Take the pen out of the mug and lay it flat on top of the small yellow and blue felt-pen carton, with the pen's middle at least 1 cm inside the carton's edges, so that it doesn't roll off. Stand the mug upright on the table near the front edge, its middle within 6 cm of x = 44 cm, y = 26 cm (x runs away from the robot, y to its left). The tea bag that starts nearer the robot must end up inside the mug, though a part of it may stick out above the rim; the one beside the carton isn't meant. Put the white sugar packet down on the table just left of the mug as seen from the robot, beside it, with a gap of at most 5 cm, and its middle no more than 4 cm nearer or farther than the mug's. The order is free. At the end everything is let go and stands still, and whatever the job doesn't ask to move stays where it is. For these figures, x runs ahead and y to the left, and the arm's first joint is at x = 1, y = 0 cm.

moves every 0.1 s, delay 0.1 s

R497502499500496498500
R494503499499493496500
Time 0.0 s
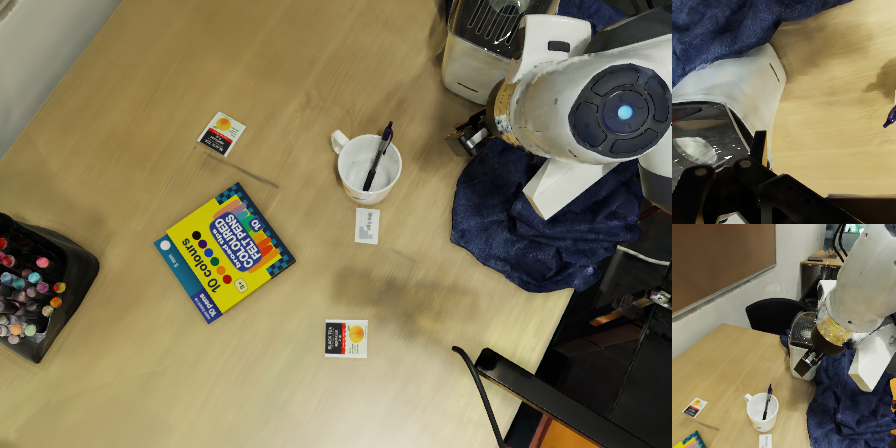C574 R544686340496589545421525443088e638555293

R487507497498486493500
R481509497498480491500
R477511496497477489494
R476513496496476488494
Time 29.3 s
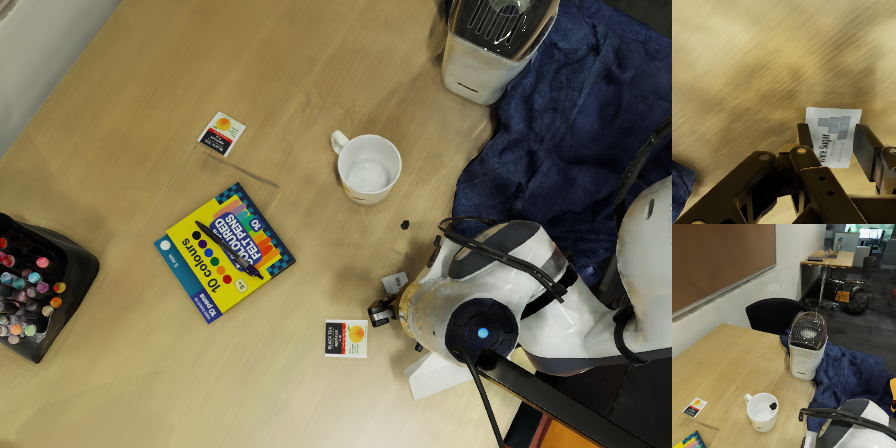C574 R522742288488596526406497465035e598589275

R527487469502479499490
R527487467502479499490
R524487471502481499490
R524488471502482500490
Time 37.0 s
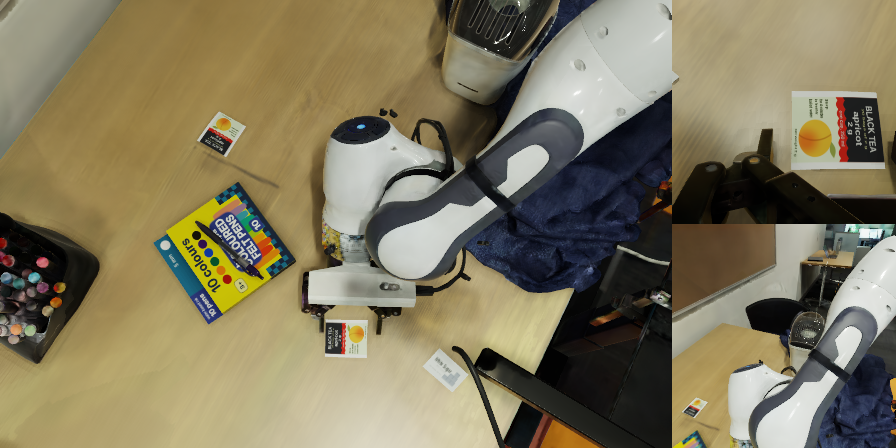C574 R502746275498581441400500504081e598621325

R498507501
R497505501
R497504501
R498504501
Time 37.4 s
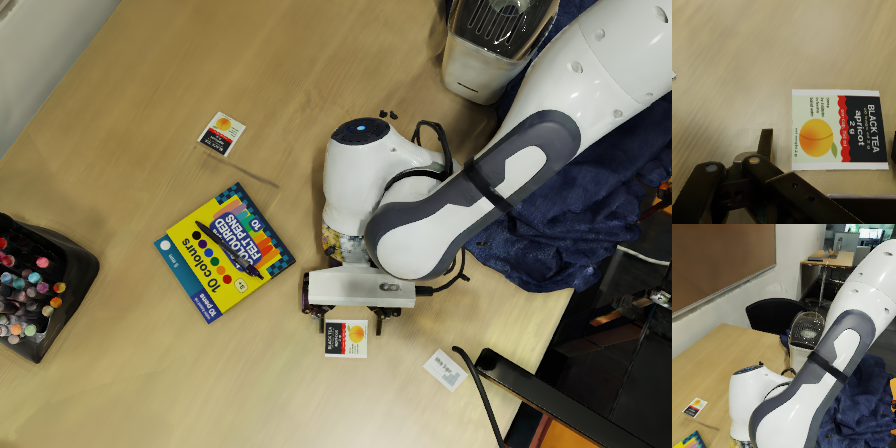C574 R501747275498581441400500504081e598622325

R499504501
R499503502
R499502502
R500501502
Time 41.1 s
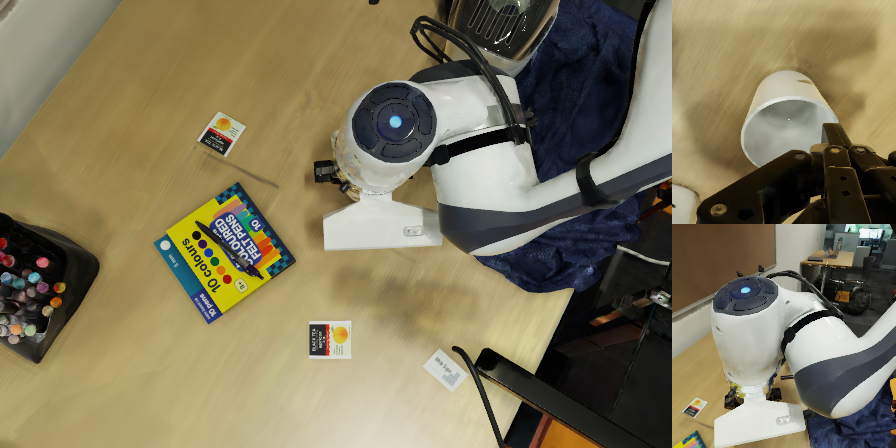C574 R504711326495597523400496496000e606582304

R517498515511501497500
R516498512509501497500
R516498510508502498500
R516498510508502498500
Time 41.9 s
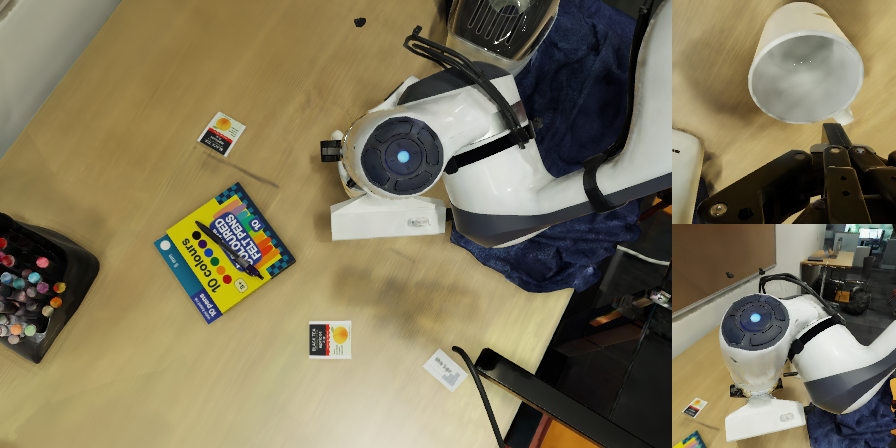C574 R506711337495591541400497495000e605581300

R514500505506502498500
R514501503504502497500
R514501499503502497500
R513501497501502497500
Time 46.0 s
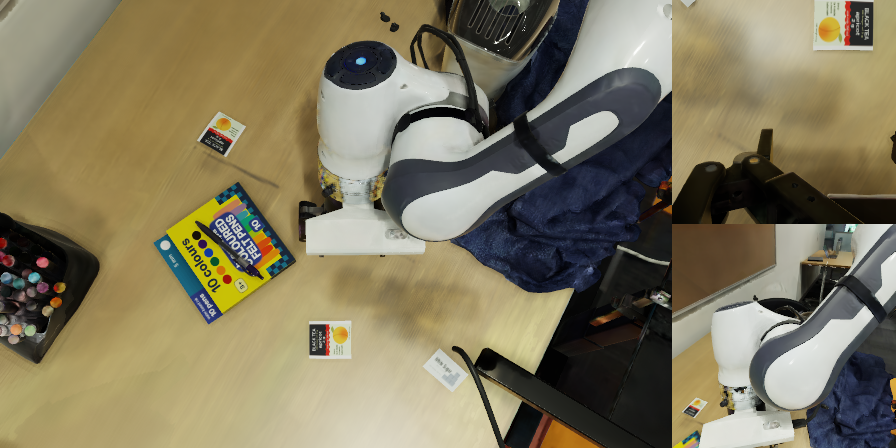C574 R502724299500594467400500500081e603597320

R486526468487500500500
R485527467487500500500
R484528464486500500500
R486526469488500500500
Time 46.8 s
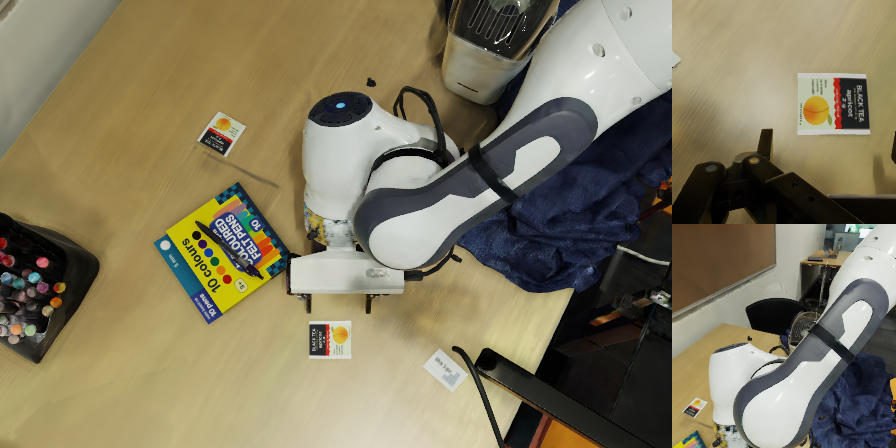C574 R497736281500586449400500501081e598614322

R492520488495500499500
R493518490495499500500
R494516491496499500500
R495515491496499500500
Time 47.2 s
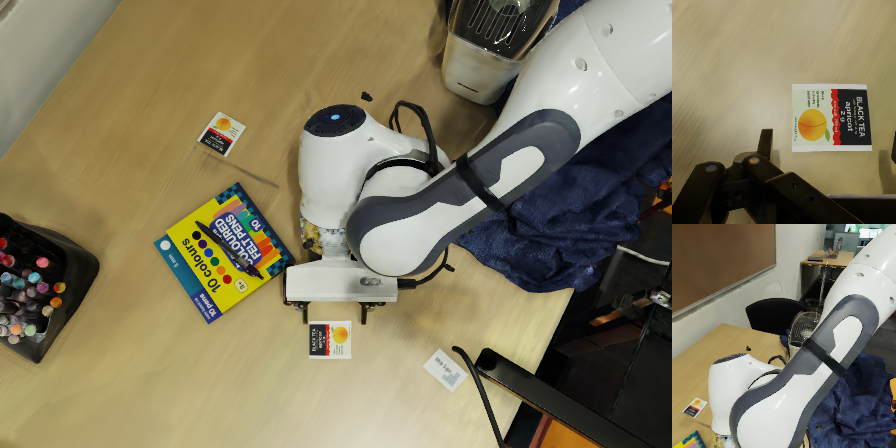C574 R496740278500584446400501501081e596619321

R496515492496499499500
R496515491497499499500
R496513493
R496510495
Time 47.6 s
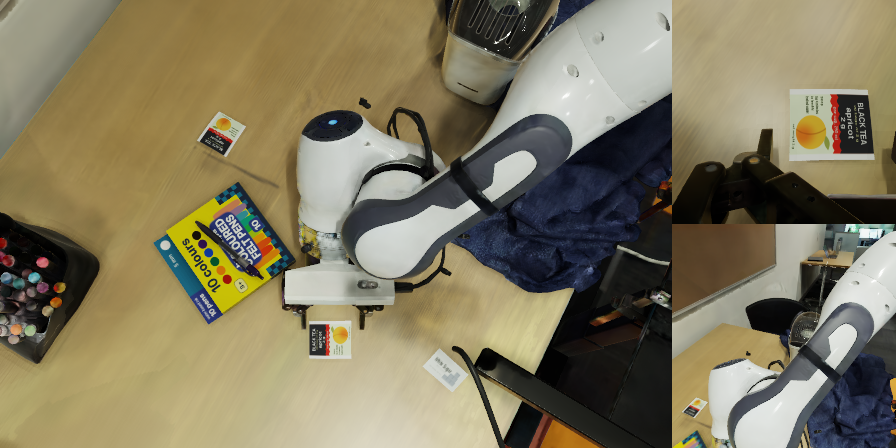C574 R495742276500583444400501501081e596622320

R497508496
R498507498
R499507498
R499507498
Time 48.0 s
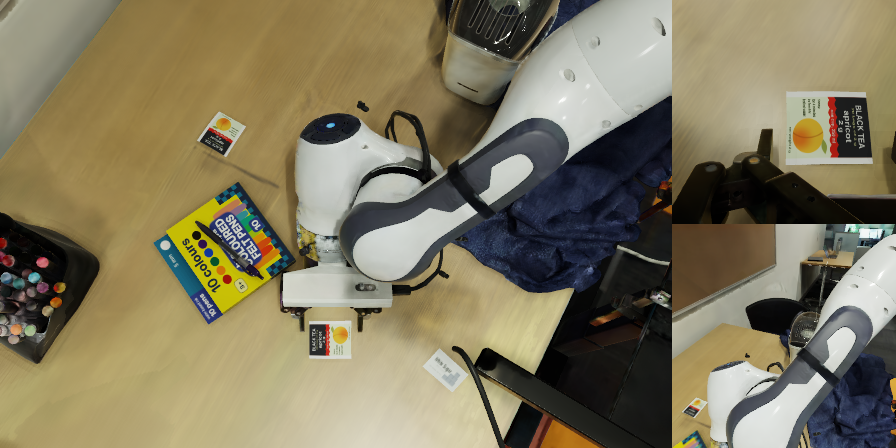C574 R495742275500582443400501501081e595623320

R499508499
R499507500
R500505501
R500502501
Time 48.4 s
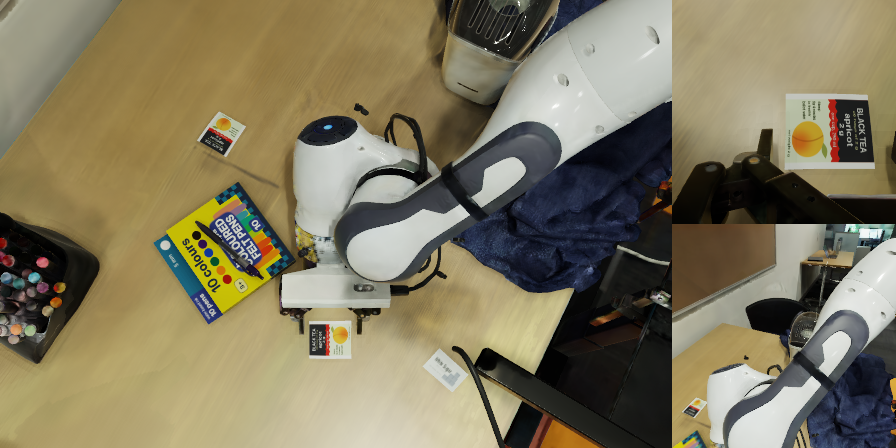C574 R494744274501582442400501501081e595624319

hold
R501499501
R501499501
R502499501
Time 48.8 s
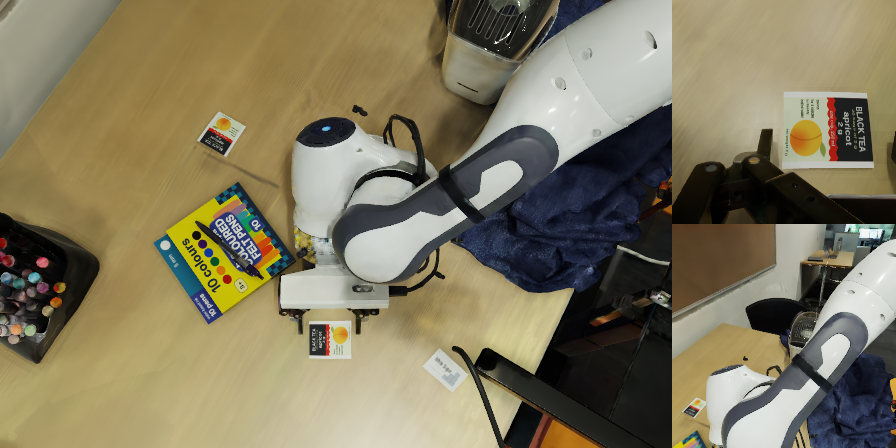C574 R494745275501582443400501500081e594625318

R502499500
hold
R501499500
R501499500
R501499500
R501502500
R501505500
R501506500
R501508500
R500510499
R500511498
R499511498
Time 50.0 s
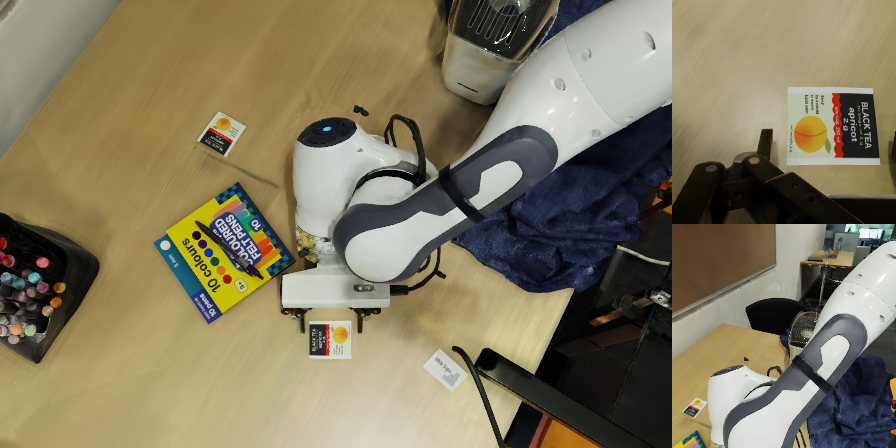C574 R495746275501582443400502500081e594625318

R497509499
R496507499
R495505499
R494505499
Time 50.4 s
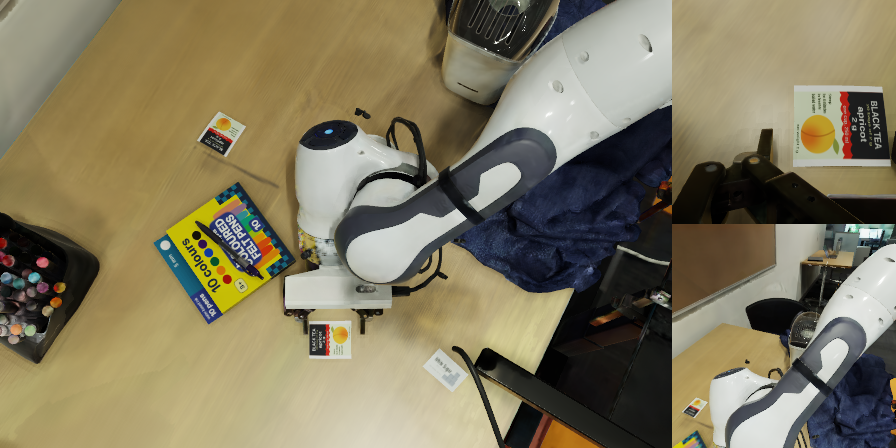C574 R496747275502582442400503500081e594626318

R494505499
R494505500
R495504500
R496504500
R498503500
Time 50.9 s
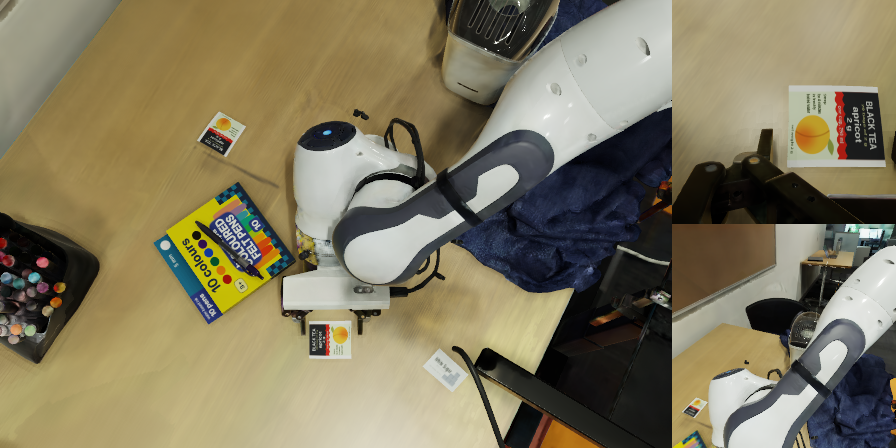C574 R495748275501582443400502500081e594627318

R500503500
R501503500
R501503500
R501503500
R501503500
R501503500
R501503500
R501503500
R501503500
R501501500
R501500500
R501499500500501500460
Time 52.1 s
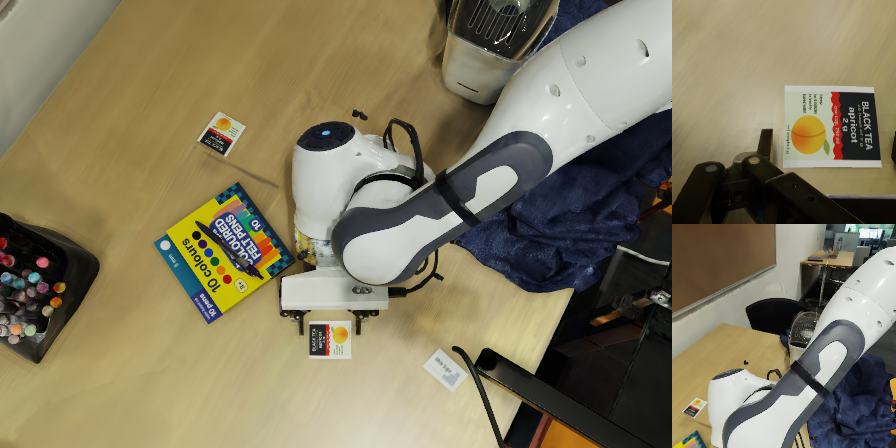C574 R494748275501582443400501500081e594627318

R501499500500501500460
R502500500500500500460
R504500500500500500460
R506488502501500500460
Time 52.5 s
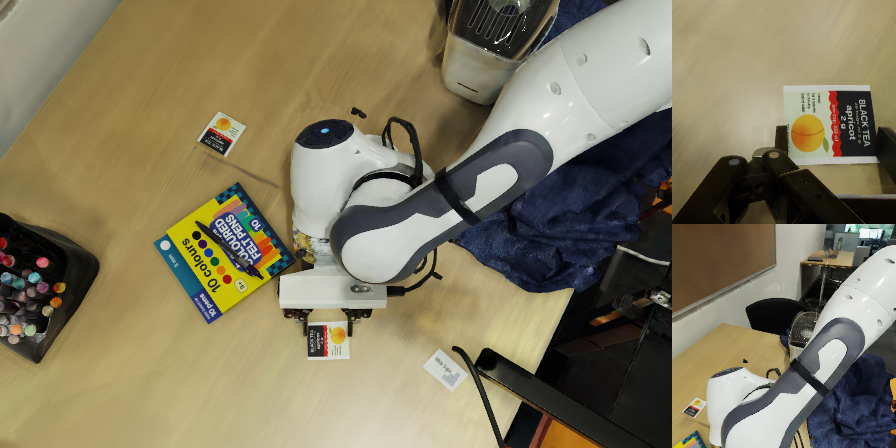C574 R493747275500582442400501500063e594627318

R506477505502500500460
R509462520509500500460
R513446535517500500490
R519435548524499499490
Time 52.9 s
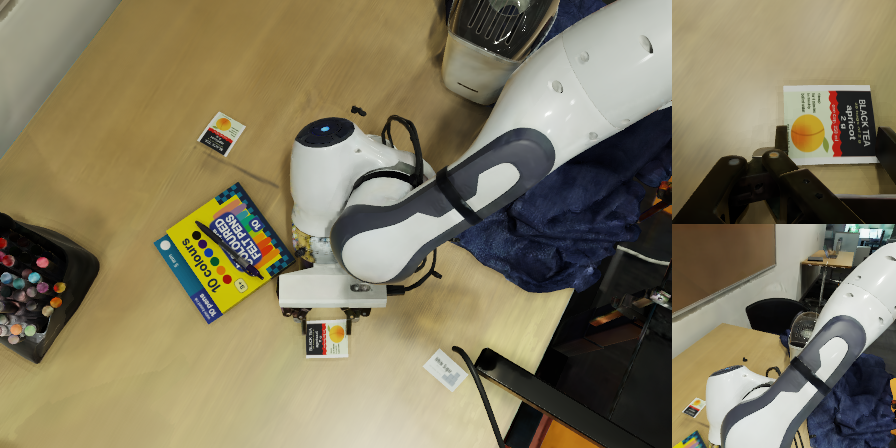C574 R492745276499583445400499500063e594624318

R521444539520500498490
R525444541522501498490
R528448544524501498490
R529447550527501498490
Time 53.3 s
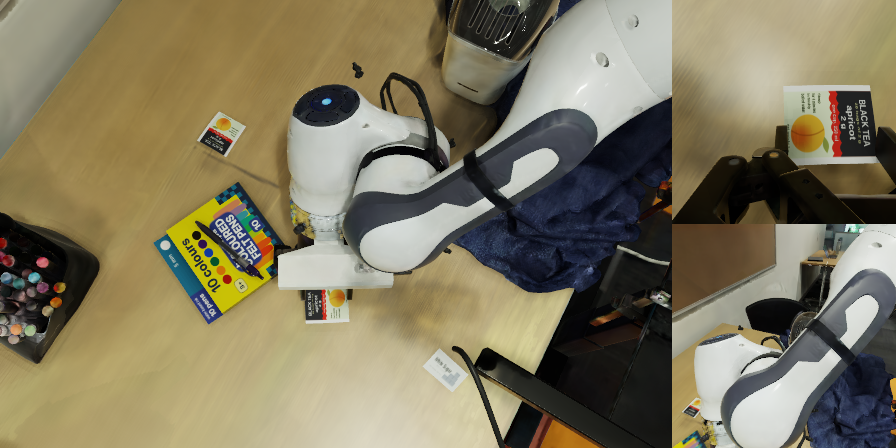C574 R494729290499593463400499498063e597606316

R529447553529501498490
R529448554529501499490
R530456552529501499490
R530463550528501500490
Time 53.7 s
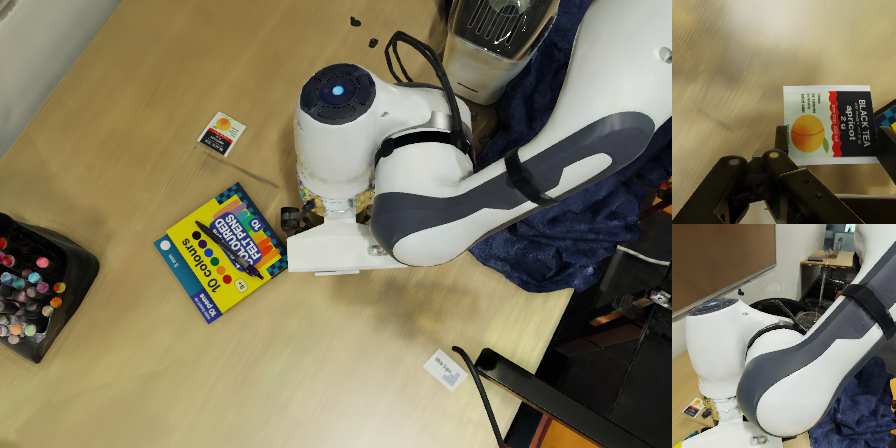C574 R497719304500599486400499497063e601594312

R526473537521502500490
R525479536520502500490
R524483539521502501490
R521486531518502501490
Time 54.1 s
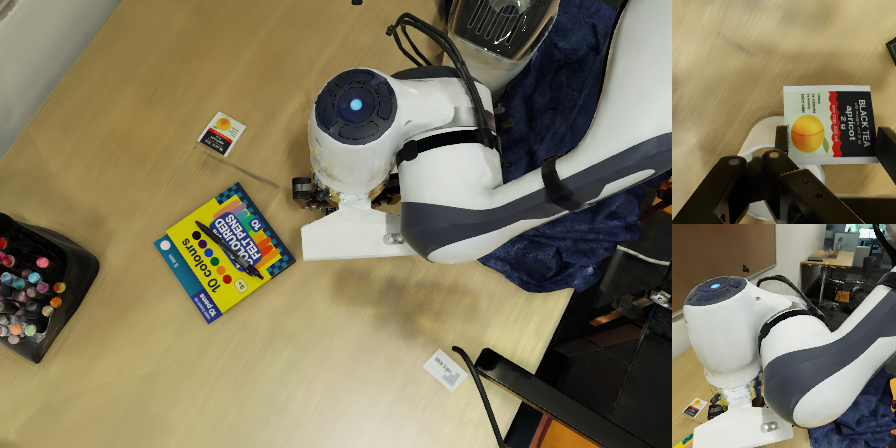C574 R501713317500600509400500496063e603586306

R521487530518501501490
R520488528517501501490
R520488528517501501490
R517489519512502501490
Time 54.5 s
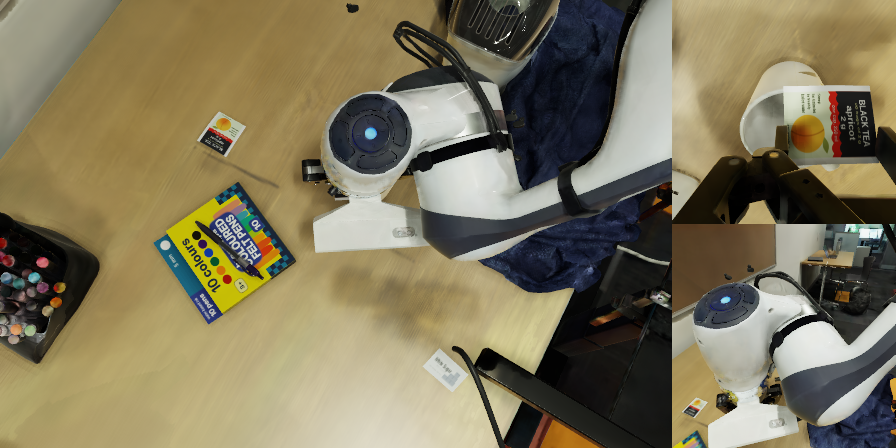C574 R503712328500596527400501496063e603584302

R516489516510502502490
R515489514508501502490
R515489514508501502490
R515490512507501501490
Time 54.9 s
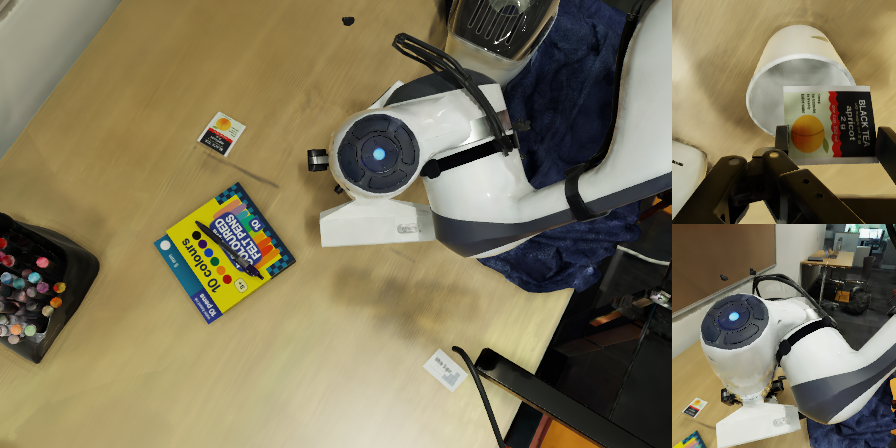C574 R505712334499593537400501496063e603584300

R514490509507501501490
R514490507506501501490
R514491507506501501490
R514491507505501501490
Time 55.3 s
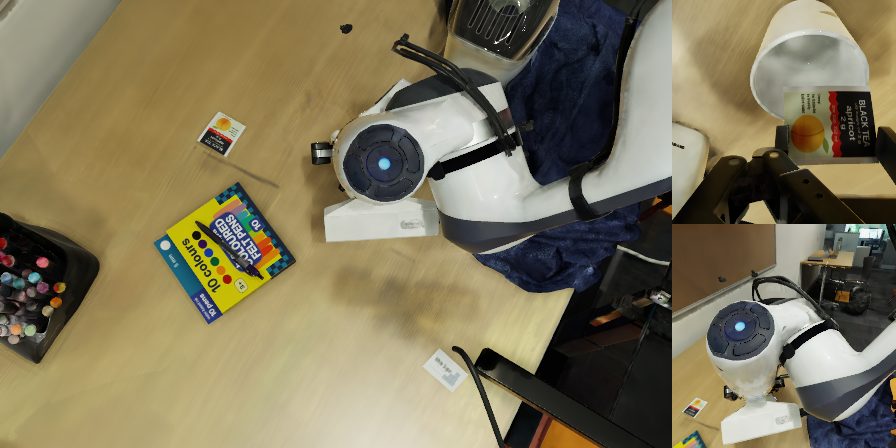C574 R506712338499590543400501496063e603583299

R513491505504501502490
R512491502503501502490
R512491500
R511491498
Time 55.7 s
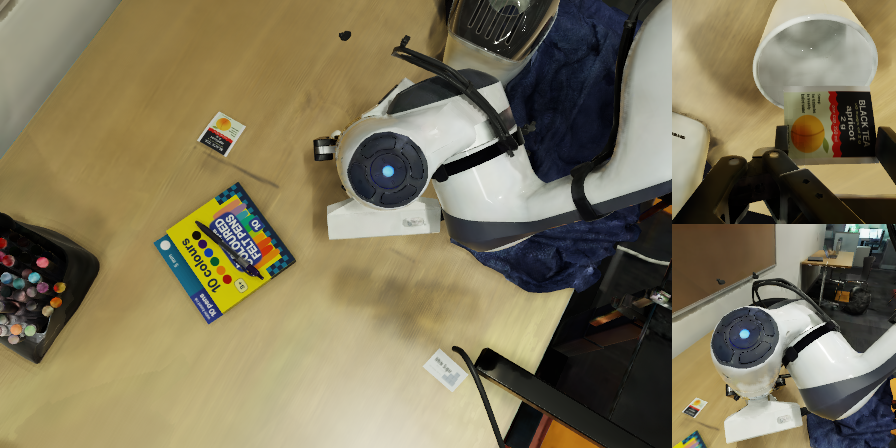C574 R507712340499589546400501495063e603583298

R511491497
R511491497
R511492498
R510495498
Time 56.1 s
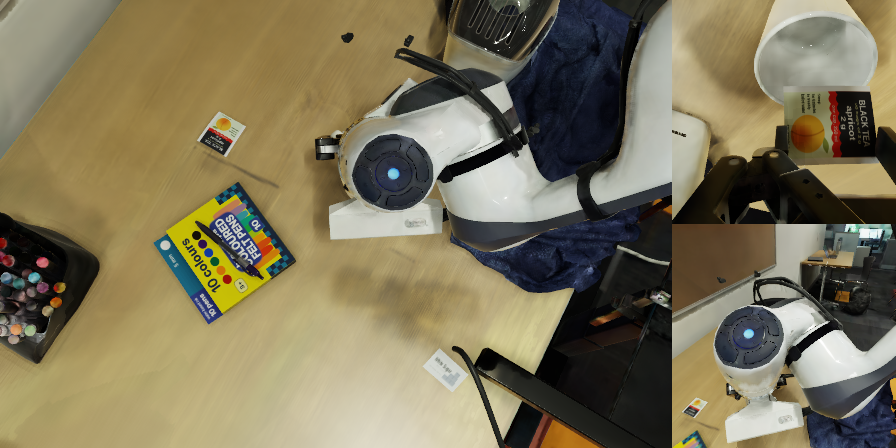C574 R507710340498588547400500496063e604582298

R507498499
R504501499
R501503500
R499503501
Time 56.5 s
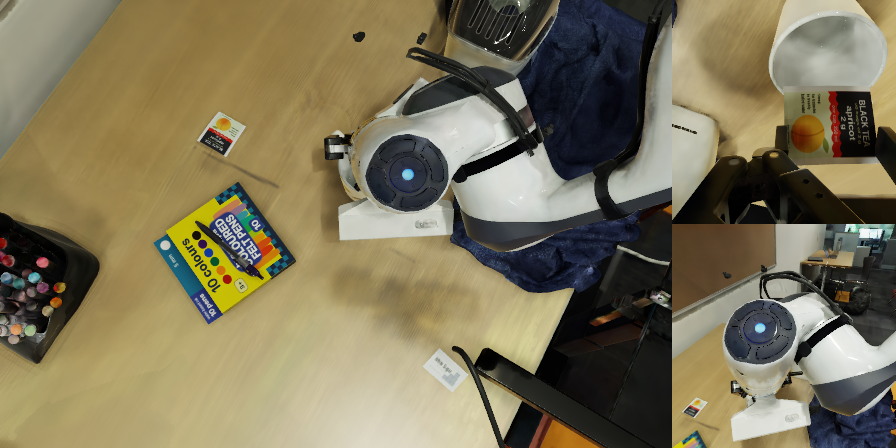C574 R510709339498588547400500496063e605580297

R497502502
R497502502
R497502501
R497502501
R497502501
R497502501
R497502501
R497502500
R497502500
R497502500
R498502500
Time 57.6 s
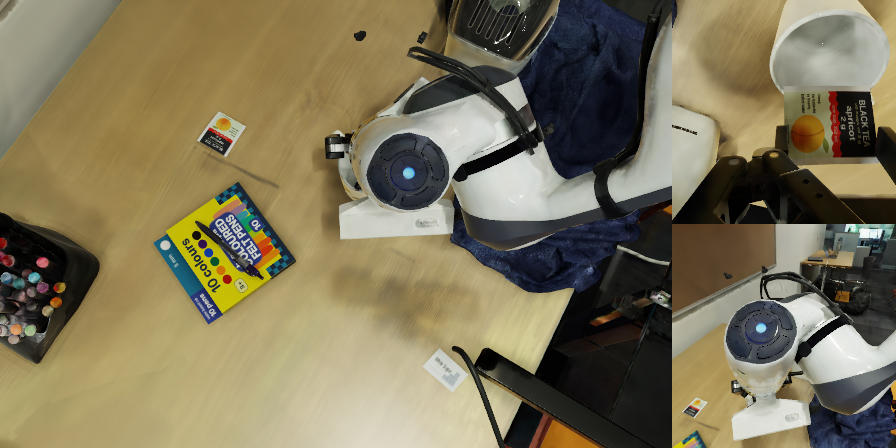C574 R510709339498588547400500497063e605580297

hold
hold
hold
hold
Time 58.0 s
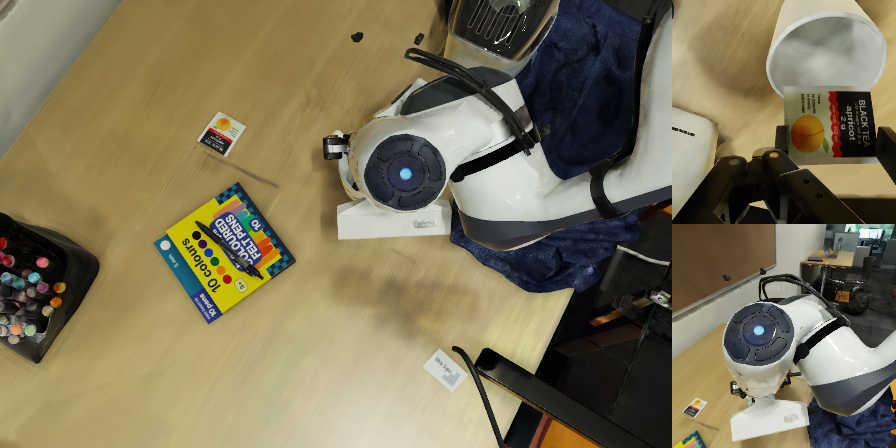C574 R509710339498588547400499496063e605581298

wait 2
R501503498
R500508497
R500516496
R500522497
R499524497
R498522498
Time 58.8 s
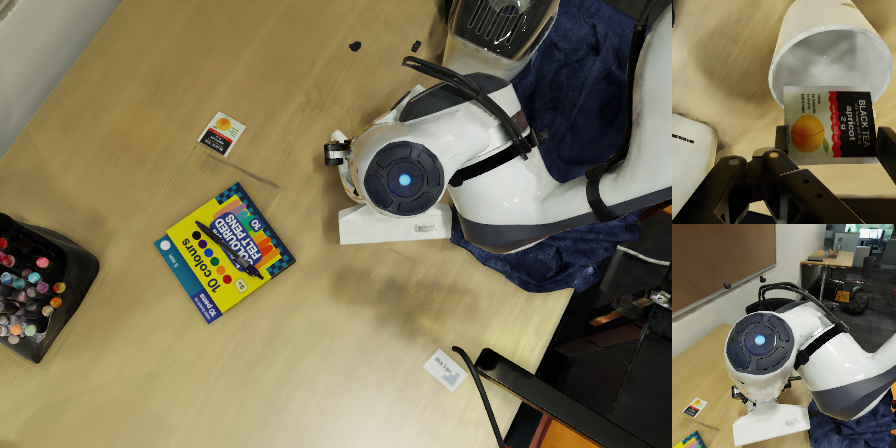C574 R510714338498589546400501495063e604582298

R497518500
R497513501
R497511501
R498510502
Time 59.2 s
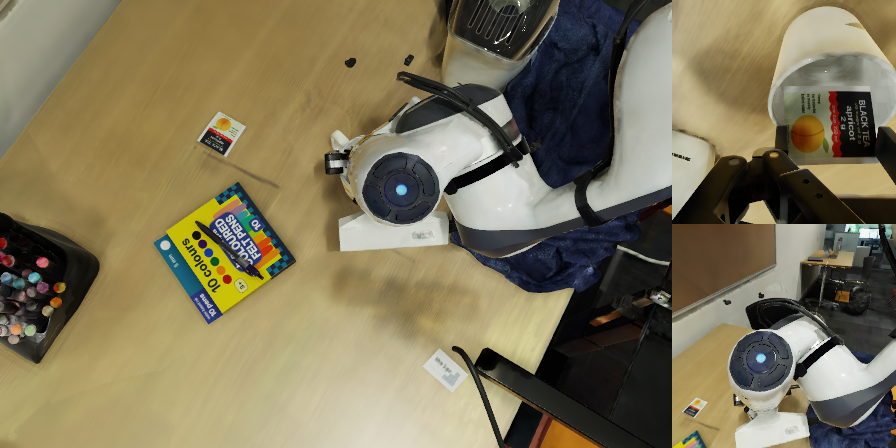C574 R510719338499589546400501495063e601585299

R498510502
R498509502
R498506502
R498503501
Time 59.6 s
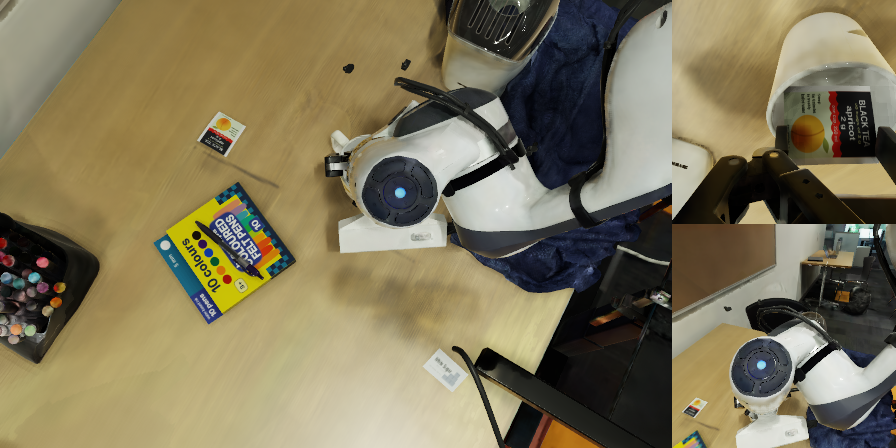C574 R510722338499589546400501495063e600587299

R498501501
R498500501
hold
hold
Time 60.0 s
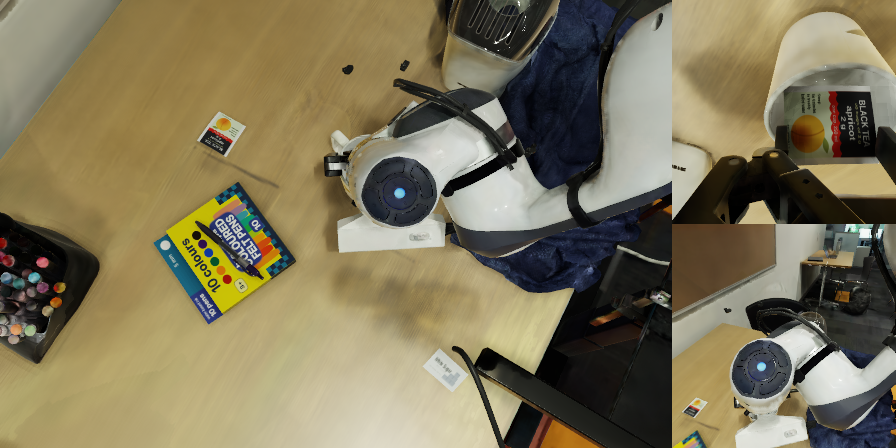C574 R509722338498589546400500496063e600588299

hold
hold
hold
hold
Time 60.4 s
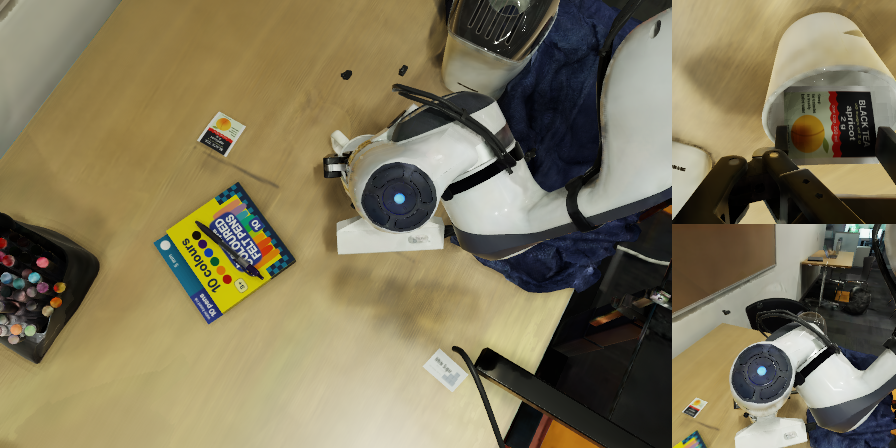C574 R509723338498588547400500496063e600588298

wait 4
R500503500
R500505500
R500507500
R500508500
R500505501
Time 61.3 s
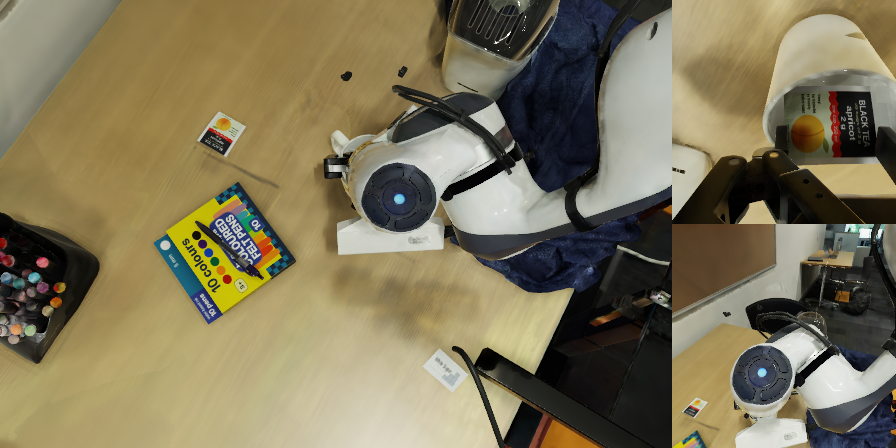C574 R509724338498588547400500496063e599588298

R500503501
R499501501500501500514
R499500501500501500506
R499500500500501500506
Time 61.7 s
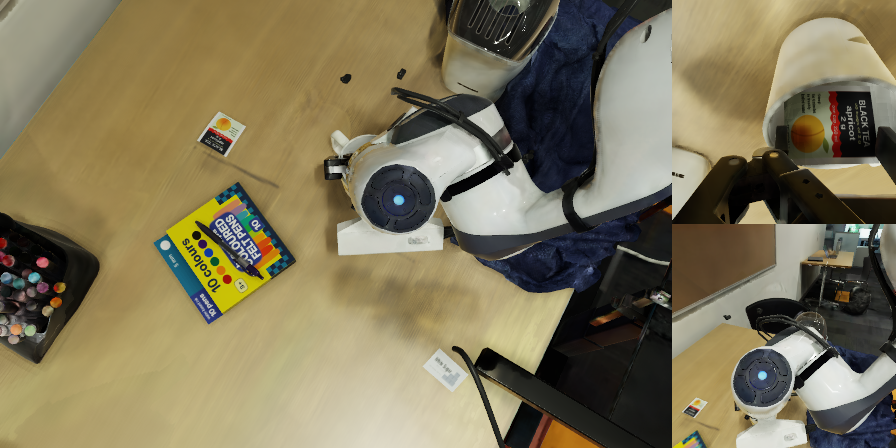C574 R509725338498588547400500496065e599589298

R500500500
hold
hold
hold
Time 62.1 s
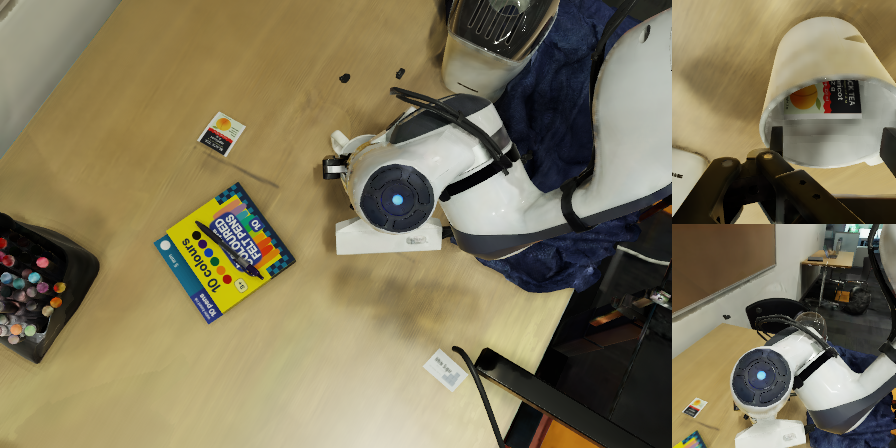C574 R509725338498588547400499497068e599589298

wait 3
R501499500
R502498500
R502493500500500499478
R502487500500500499478
R498483498494500498481
R494479496489500496491
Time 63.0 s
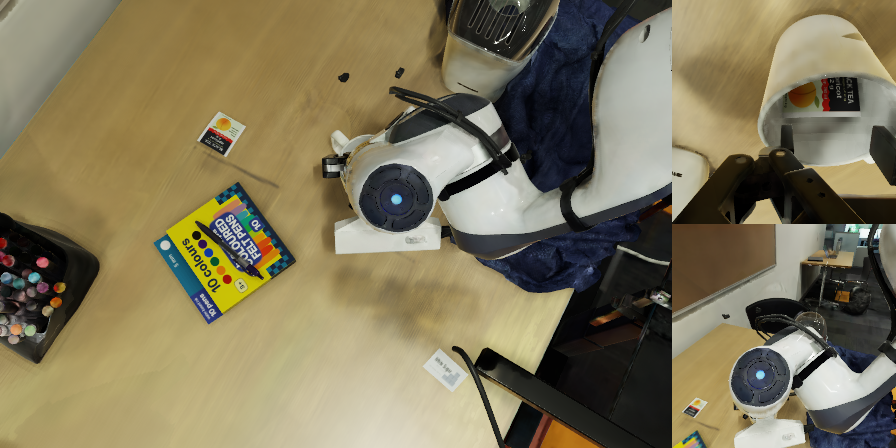C574 R508724338498588547400499497052e599589299

R490481496482500494500
R487485497478499492500
R485490498476499492500
R482496497474498492500
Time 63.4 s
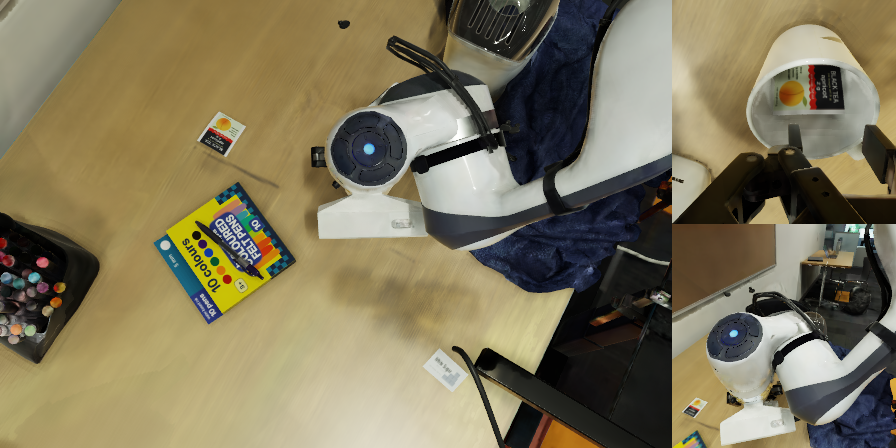C574 R506720337504595532400504500047e600590304

R479507495474498493500
R477515494474498493500
R481516495481498495500
R485519496487498498500
